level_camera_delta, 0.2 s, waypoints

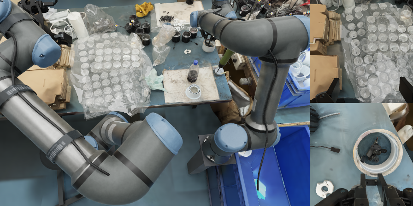R 335 875 905, 0 100 0, 89 0 -45, 20. L -389 531 534, -4 87 49, 100 0 10, 88. Camera 961, -1 89 46, 100 1 0

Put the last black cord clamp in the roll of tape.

R523495516499504500499
